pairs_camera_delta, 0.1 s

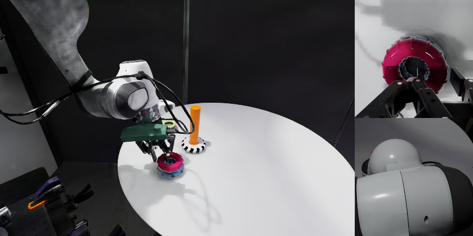R -59 145 670, 18 87 45, -97 9 23, 42. Camera 500, -1 -88 -48

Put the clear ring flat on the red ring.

position x=-1 y=-7 z=-3 grip=-1
